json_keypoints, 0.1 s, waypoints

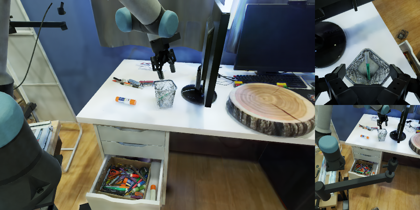R 478 353 165, 22 -28 -93, -79 -61 0, 85. Camera 237 -313 490, 23 79 -57, 96 -27 1
{"arm": {"points": [451.3, 387.5, 277.1, 519.1, 385.4, 165.1, 436.1, 321.2, 165.2]}}

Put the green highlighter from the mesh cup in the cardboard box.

{"arm": {"points": [451.0, 387.4, 270.8, 502.6, 372.8, 158.6, 451.2, 333.0, 159.0]}}
